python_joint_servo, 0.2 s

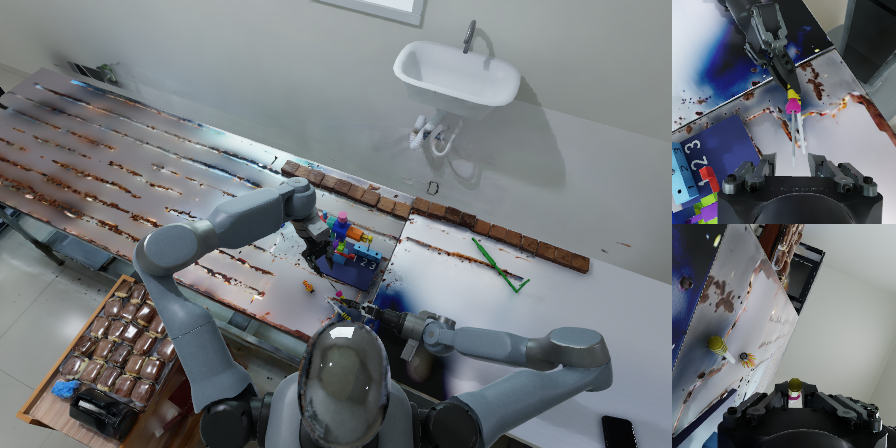R joints -151 -27 75 118 -48 -9 35, 375 2 92, 35 93 -9, -32 20 93, 14. L joints 115 61 -81 -88 -47 -11 71, 445 63 133, -19 -25 -95, -65 76 -7, 35. Camera -125 12 1229, 56 2 -83, 7 -100 2
right.servo_j([-2.630, -0.474, 1.300, 2.058, -0.846, -0.164, 0.609])
right.gripper.move(0.014)
left.servo_j([2.015, 1.068, -1.417, -1.531, -0.818, -0.188, 1.245])
left.gripper.move(0.035)

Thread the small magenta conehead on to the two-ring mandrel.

right.gripper.move(0.000)
left.servo_j([2.014, 1.062, -1.419, -1.550, -0.841, -0.186, 1.234])
left.gripper.move(0.036)
